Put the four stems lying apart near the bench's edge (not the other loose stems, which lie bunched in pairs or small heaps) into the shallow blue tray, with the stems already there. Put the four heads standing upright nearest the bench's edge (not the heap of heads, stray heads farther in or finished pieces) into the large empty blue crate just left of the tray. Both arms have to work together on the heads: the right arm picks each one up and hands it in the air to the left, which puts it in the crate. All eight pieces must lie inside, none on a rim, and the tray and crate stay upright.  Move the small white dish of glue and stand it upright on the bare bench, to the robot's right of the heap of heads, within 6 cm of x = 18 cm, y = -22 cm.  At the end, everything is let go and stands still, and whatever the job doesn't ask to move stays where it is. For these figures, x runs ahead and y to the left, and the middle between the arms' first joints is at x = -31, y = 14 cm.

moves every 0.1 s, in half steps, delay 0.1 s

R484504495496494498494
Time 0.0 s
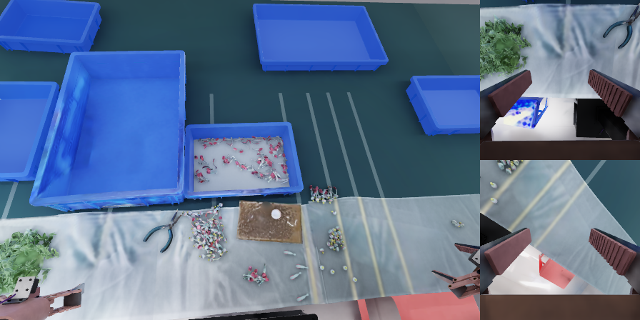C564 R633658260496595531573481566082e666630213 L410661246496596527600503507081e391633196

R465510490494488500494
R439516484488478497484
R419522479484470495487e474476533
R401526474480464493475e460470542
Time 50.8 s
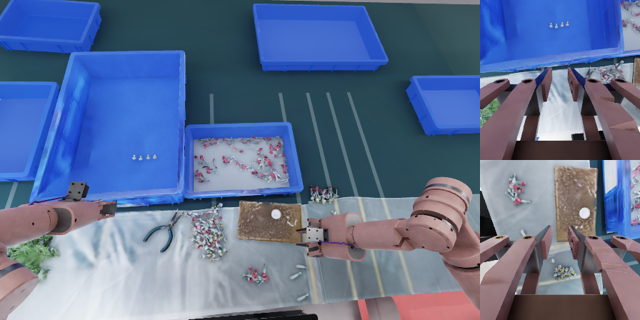C564 R548668271477597510505491599025e618610232 L430645289501593538600500497025e408614219

R519512417494442468500
R512518437496454474500
R507524456497464480500
R498538470499480490500
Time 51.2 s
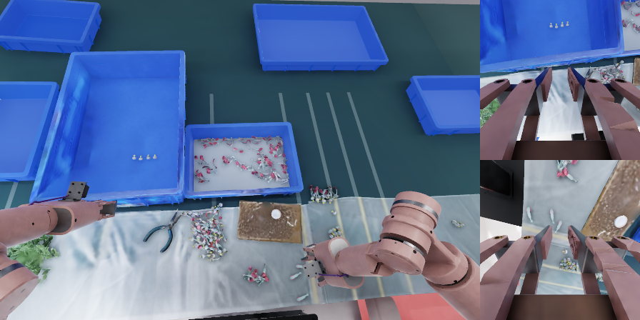C564 R551671256497600501466498594025e611606231 L430645289501593538600500497025e408614219

R491548479
R493544488
R494534496
R496516498
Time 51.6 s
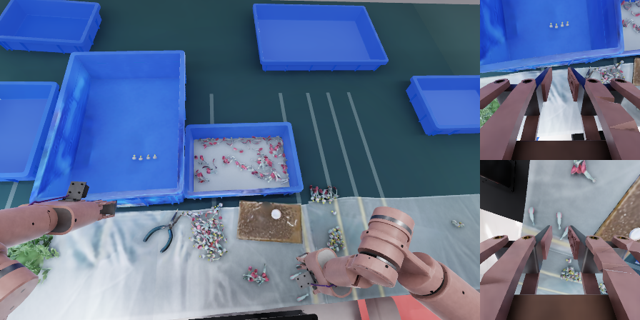C564 R550679253500600501461499592025e608609229 L430645289501593538600500497025e408614219

R500504498
hold
hold
R496510496
R490522493500496500500
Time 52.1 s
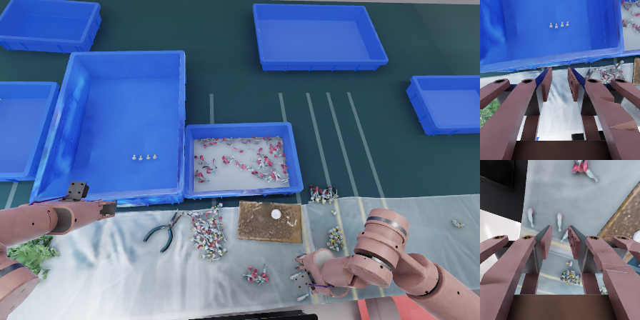C564 R550681253500600501460499592025e608610228 L430645289501593538600500497025e408614219

R490524493
R492524494500496498500
R494520496
R496516498
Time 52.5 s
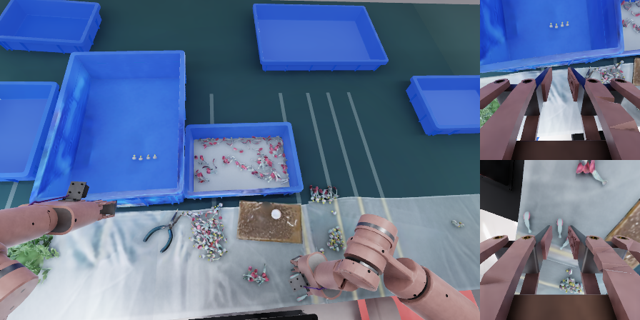C564 R548686252501600501458499591025e606612227 L430645289501593538600500497025e408614219

R498510500500500500496
R498506498
R498504498500500500476
R500502500500500500478
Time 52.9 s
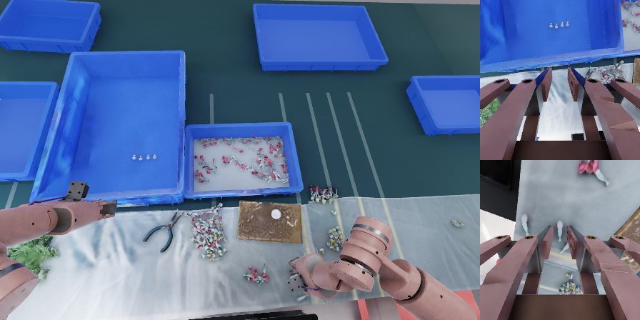C564 R547688251501600501458500591017e606612226 L430645289501593538600500497025e408614219

R500500500500500500489
R500500500500500500493
R500500500500500500493
R500500500500500500493
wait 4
R500478502500506506493
R500458506501514510493
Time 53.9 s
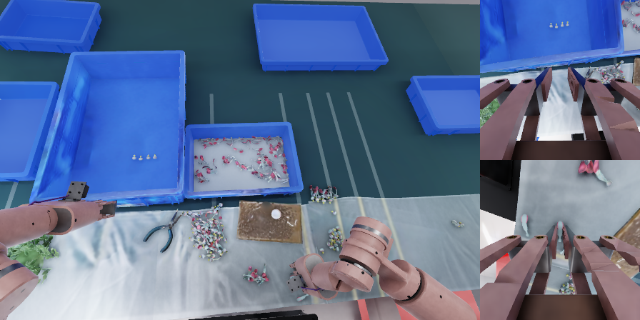C564 R547687251500600501458499591009e606612227 L430645289501593538600500497025e408614219

R499426518503530518493
R495400526504542526493
R491412556506552534493
R485432579506558538493
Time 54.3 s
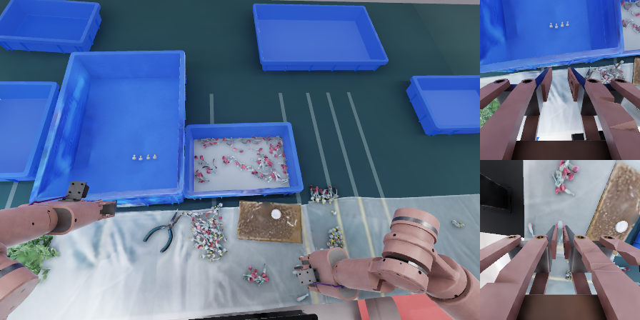C564 R545671256484599505484492598009e614612230 L430645289501593538600500497025e408614219

R482462601506560538493
R475482615506560538493
R477490619506562538493
R477492619506562538493
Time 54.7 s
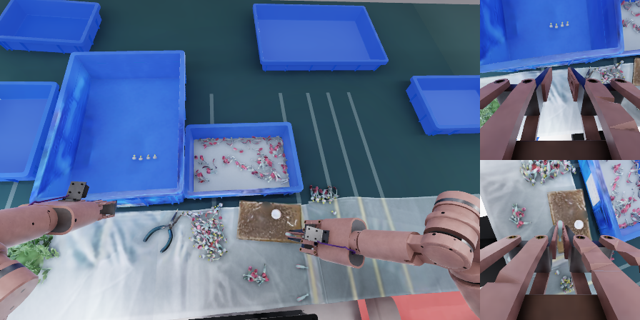C564 R540663278462590523532490594008e621617229 L430645289501593538600500497025e408614219

R477494619506560538493
R475494619504560538493
R475496615504560540493
R473498613506560538493e442522467
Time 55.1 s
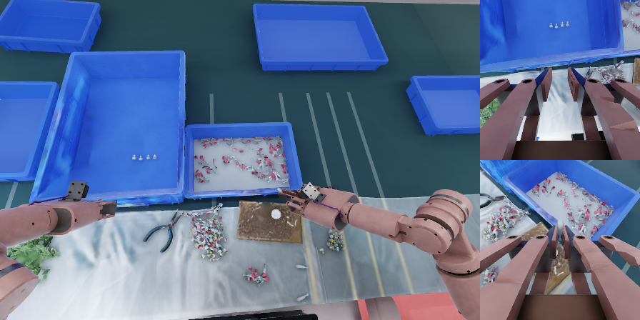C564 R536660305454575547573502568008e618623225 L430645289501593538600500497025e408614219

R474520595504544528493e437504478
R470536574501528520493
R475556557500514508493
R476566541
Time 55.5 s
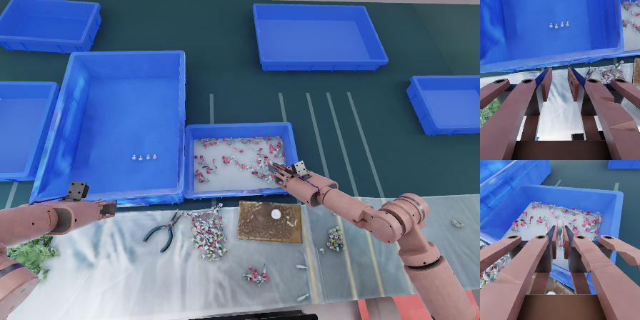C564 R531666325457565563588515545008e607623221 L430645289501593538600500497025e408614219

R483558525
R487542517
R489532513
R491526510
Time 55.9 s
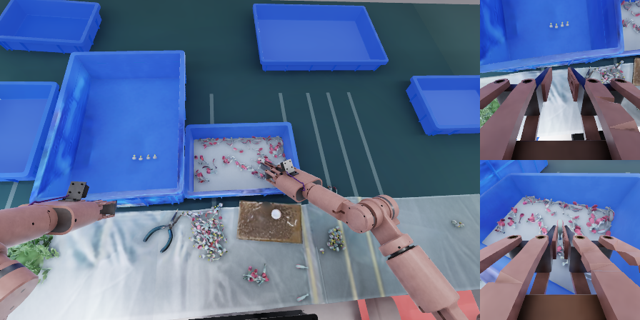C564 R527677330457565563588515545008e600615224 L430645289501593538600500497025e408614219

R496514504
R496502498
R500500500
hold
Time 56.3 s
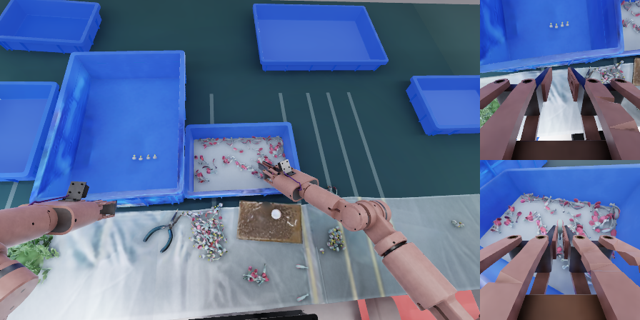C564 R527680331457565563588516544008e598609226 L430645289501593538600500497025e408614219

hold
R500498500500500500514
R500500500500500500514
R500500500500500500511
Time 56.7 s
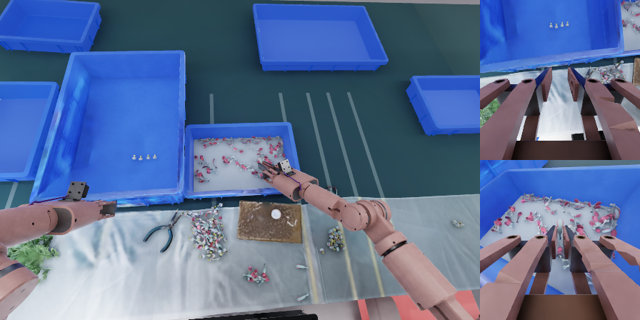C564 R526680331457565563588516544014e598609225 L430645289501593538600500497025e408614219

hold
hold
hold
hold
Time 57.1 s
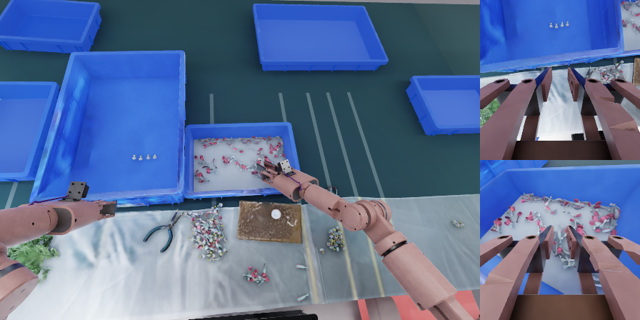C564 R526680331457565563588516544020e599611225 L430645289501593538600500497025e408614219

R504482492
R509464482
R522438465
R529418452
R534434428501480488500
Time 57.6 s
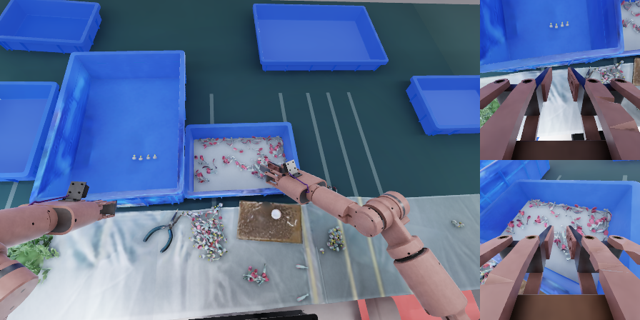C564 R529669325456565562588517544020e607619224 L430645289501593538600500497025e408614219

R535452408497462476500
R538484396496450468500
R537504388496442464500
R539514384494440460500
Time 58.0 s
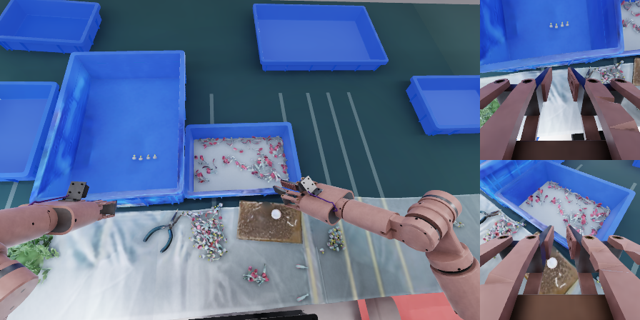C564 R536662304453575546572503569020e619622225 L430645289501593538600500497025e408614219

R537512386494440460500
R537512386494440462505
R535512384494440462505
R535512384494440462500
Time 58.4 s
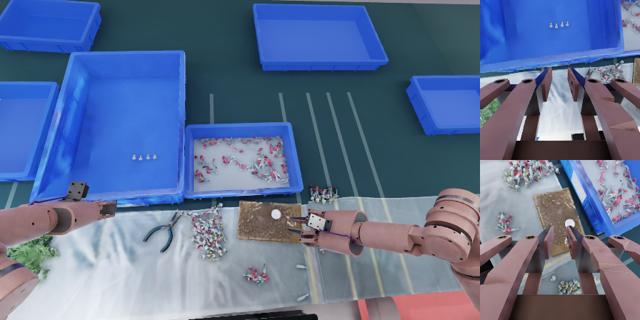C564 R544666278463590522533491594022e624617229 L430645289501593538600500497025e408614219

R535512384494440462500
R533512384494440462500
R533512384494440462500e454488495
R523518409496448468500e452494491
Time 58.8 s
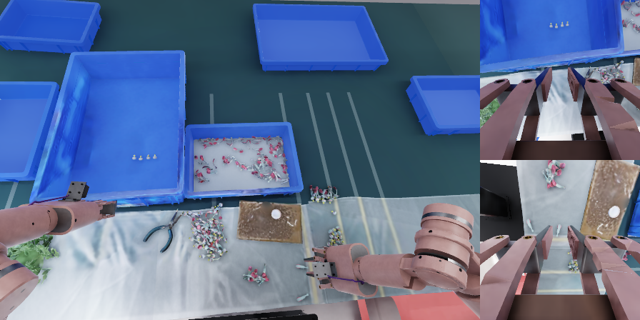C564 R552669253486599505485493599024e620612231 L430645289501593538600500497025e408614219

R512524433496458474500
R503538456497478484500
R494550472500494496500
R493546486
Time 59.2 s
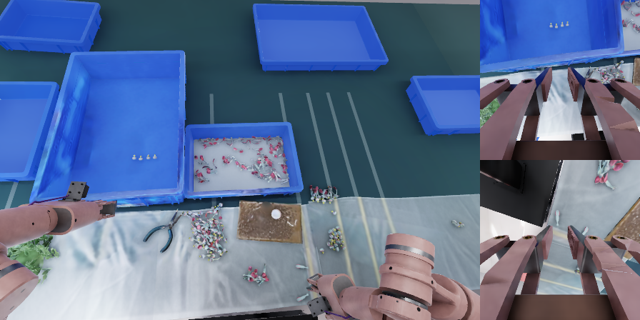C564 R554675240500600501461500592024e612612229 L430645289501593538600500497025e408614219

R494534496
R496518498
R500506498
hold
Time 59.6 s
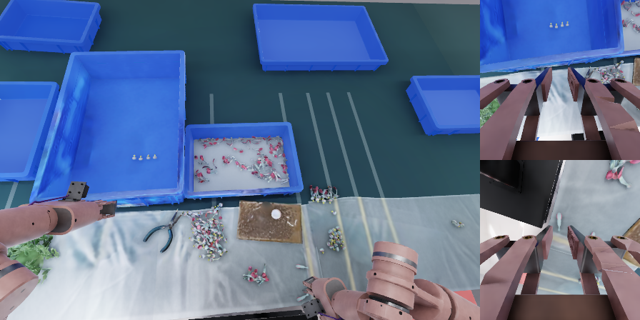C564 R553681239501600501461499592024e613616227 L430645289501593538600500497025e408614219

hold
R496510496500502500500
R494522494500504500500
R492526494500504500500
R494524494500504500500
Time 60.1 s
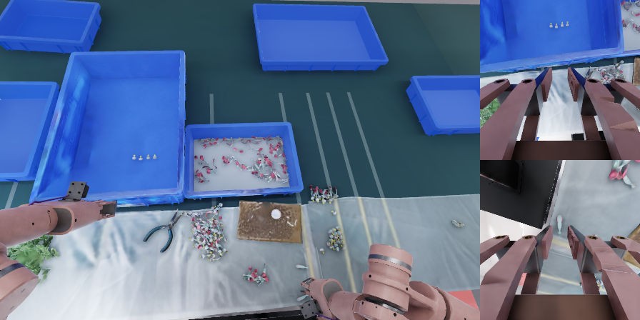C564 R552684239501600501462499593024e612617226 L430645289501593538600500497025e408614219

R496518496
R496514498
R498510500
R498508500
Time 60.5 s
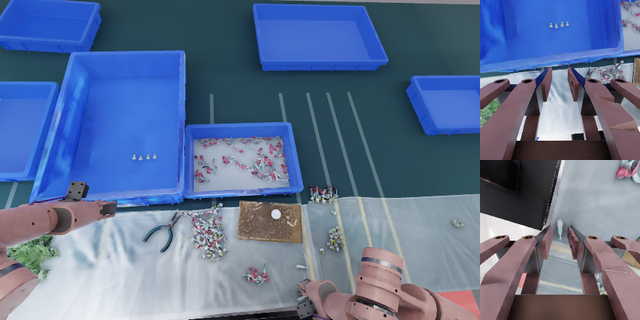C564 R551687238501600501464499593024e612618225 L430645289501593538600500497025e408614219

R498504500500500500476
R500500498500500500476
R500500500500500500487
R500500500500500500493
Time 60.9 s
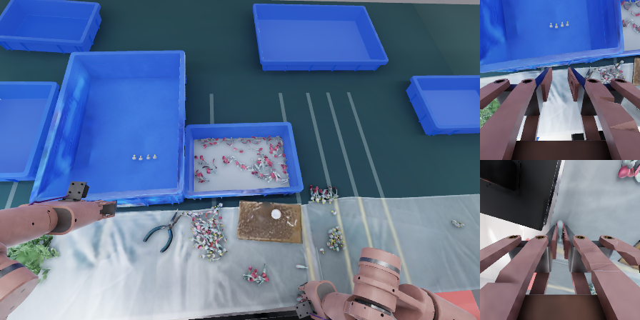C564 R551688238501600501464499593008e612619225 L430645289501593538600500497025e408614219

R500500500500500500493
R500500500500500500493
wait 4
R500480502500508504493
R500462504502516508493
R497432514503528516493
R497408522505540524493
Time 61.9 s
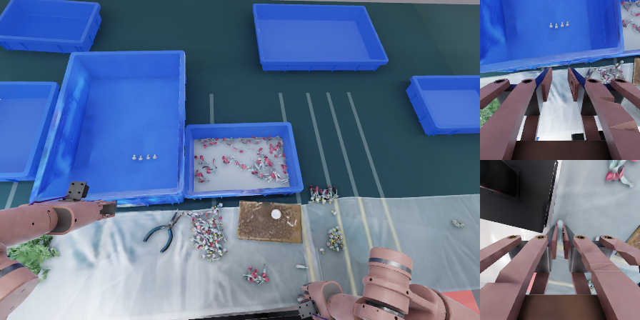C564 R551682238496600502472497596008e614618226 L430645289501593538600500497025e408614219

R491412552506550530493
R485426579506556534493
R482456605506558534493
R479480619506558532493
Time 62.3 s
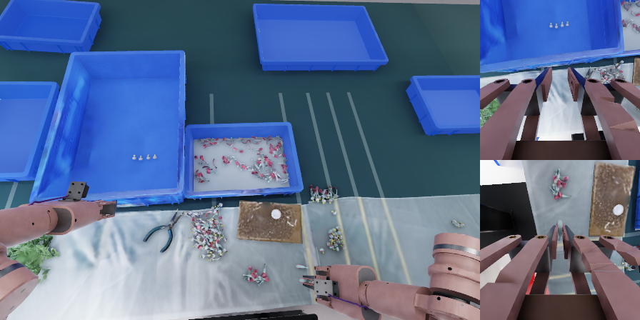C564 R547665251475596512512491599008e621618228 L430645289501593538600500497025e408614219

R479492623506556532493
R477494625506556532493
R479496625504556532493e483528479
R477496623504554532494e471524478
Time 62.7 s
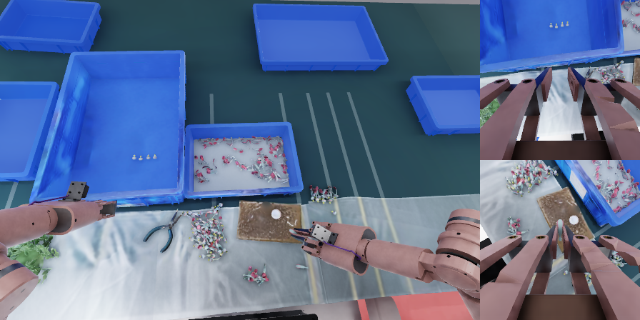C564 R543662279461587531555494584008e623623226 L430645289501593538600500497025e408614219

R475496621504556532494
R477494623506556532494
R475498619506556532494
R475502615504556532494
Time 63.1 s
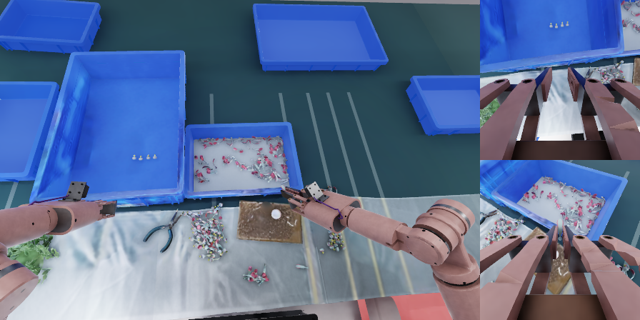C564 R538661306459574553584509553008e616625222 L430645289501593538600500497025e408614219

R473524593503536522494
R472544574501516510494
R477558551500506504494
R478562535
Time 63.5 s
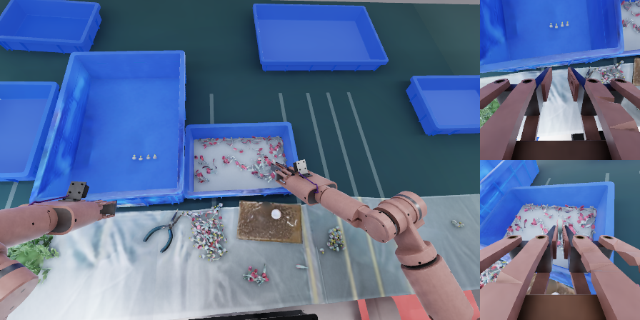C564 R533668326463567564592520533008e605621222 L430645289501593538600500497025e408614219

R485552523
R487536515
R489530511
R492526508
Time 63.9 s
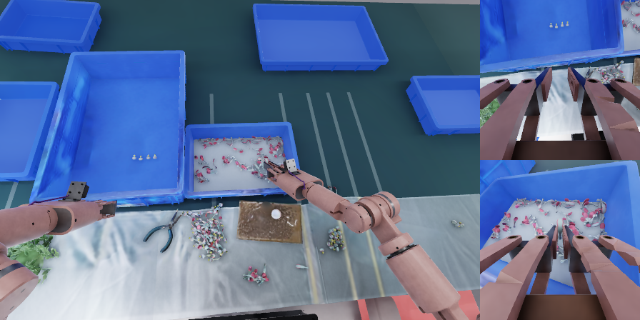C564 R530678331463567564592520533008e599613224 L430645289501593538600500497025e408614219

R496512504
hold
hold
hold
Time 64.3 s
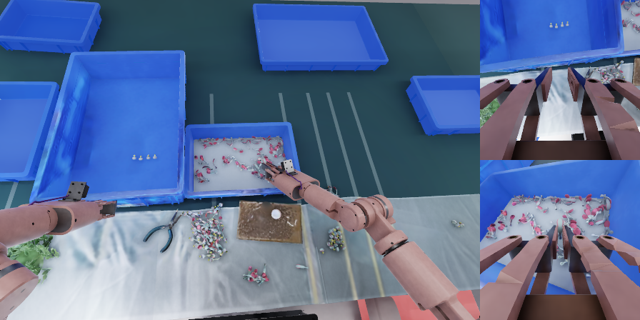C564 R529681331462567564592520533007e597608226 L430645289501593538600500497025e408614219

hold
R500500500500500500514
R500500500500500500514
R500500500500500500512
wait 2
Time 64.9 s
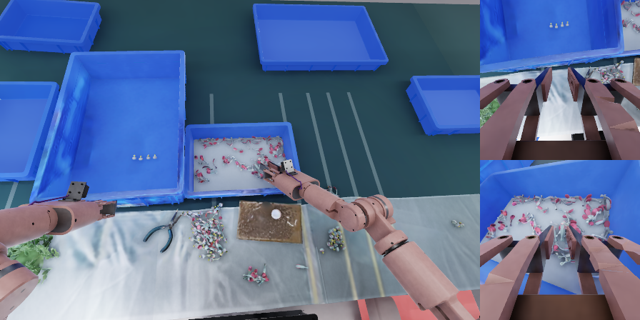C564 R529681331462567564592521533020e597608226 L430645289501593538600500497025e408614219

hold
hold
R504484492
R511466483
R522440465
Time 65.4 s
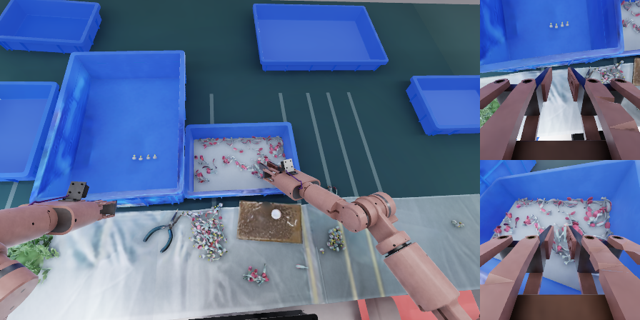C564 R529677330462567563592522532020e600612225 L430645289501593538600500497025e408614219

R527418453
R534434432497484488500
R539454414491468475500
R542482404486456467500
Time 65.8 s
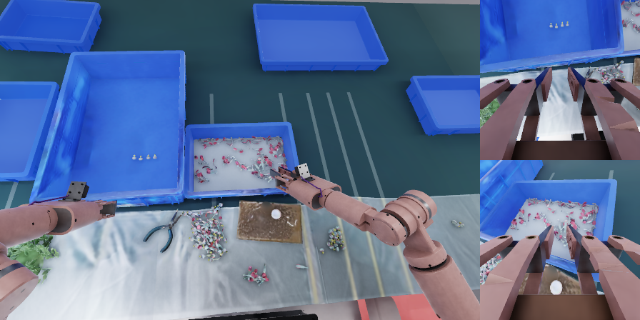C564 R535664317461572558590516540020e610621224 L430645289501593538600500497025e408614219

R540504396484446463500
R542512394484444461500
R542514394482446461500
R540514392482446461505
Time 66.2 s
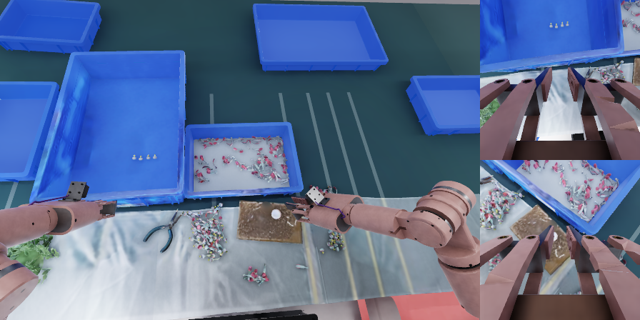C564 R544665294466588533570501571020e617617228 L430645289501593538600500497025e408614219

R540514392482444461505
R540514394482444461505
R538514394484446461500
R527520417486454467500
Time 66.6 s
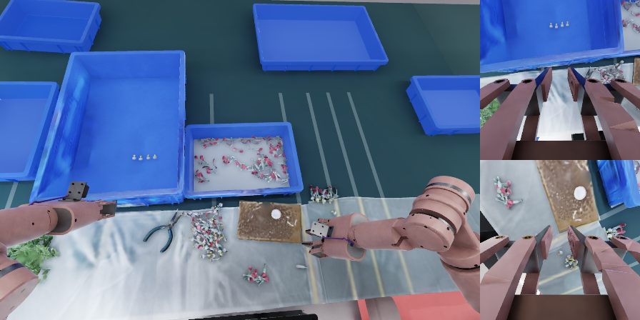C564 R553668270486599509534496594025e615610231 L430645289501593538600500497025e408614219

R515526441488462473500
R504538462493480486500
R493550476
R493546486
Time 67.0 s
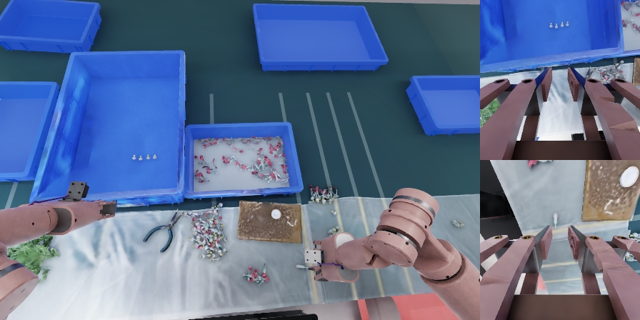C564 R555675259500600500512500599026e610609230 L430645289501593538600500497025e408614219

R494534496
R496518498
R500504498
R500500500
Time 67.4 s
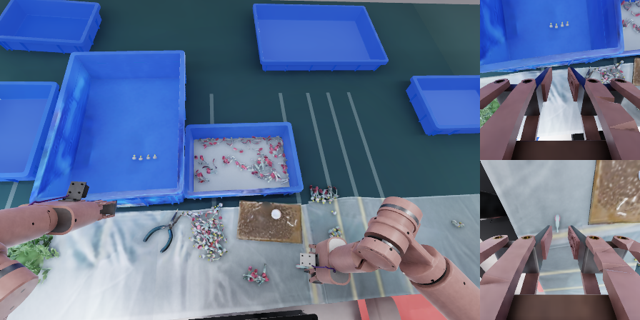C564 R555681258500600500512500599026e609612228 L430645289501593538600500497025e408614219

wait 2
R498512498
R494522496
R494524494
R494524496
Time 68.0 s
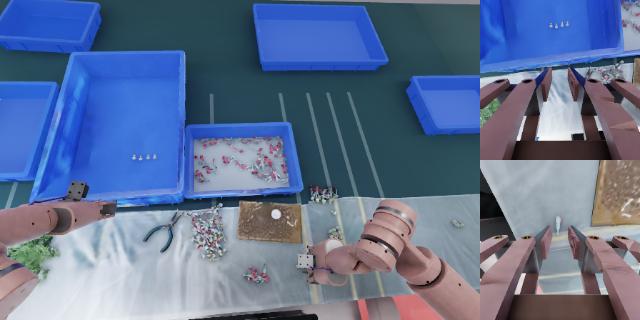C564 R554684258500600500512499599026e609613228 L430645289501593538600500497025e408614219

R496520498500500500496
R496516498
R498510500
R498506500
